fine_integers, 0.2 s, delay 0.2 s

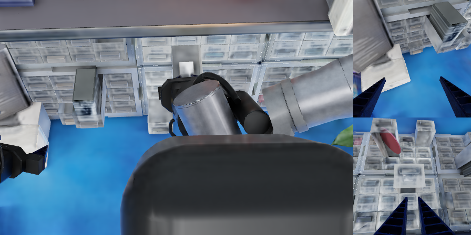R 501 -21 286, 76 6 -65, -7 100 1, 21. L 432 317 182, 76 -23 -61, -27 -96 2, 103. Camera -24 21 944, 55 -2 -83, -4 -100 0
50057,-2072,28636,-807,22789,454,2146,43215,31729,18231,26747,-3558,13207,10340

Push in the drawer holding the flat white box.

47394,-2687,23700,-1895,22060,930,0,43215,31729,18231,26747,-3557,13207,10340
